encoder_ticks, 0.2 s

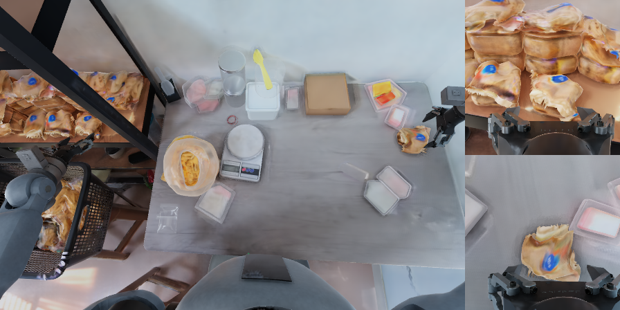R joints -147 -33 89 49 21 3 -69, 515 -573 55, 0 1 -100, 98 -17 -1, 99. L joints 129 -16 -82 -93 -84 17 -2, 480 653 144, 80 17 -58, 20 -98 -1, 91. Camera 155 11 873, 33 11 -94, 4 -99 -10
380,1676,3065,2607,2287,2087,1263,99,3514,1865,1113,989,1091,2243,2029,91

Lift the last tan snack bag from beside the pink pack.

338,1659,3065,2579,2302,2097,1290,99,3519,1803,1054,933,1119,2292,2037,91
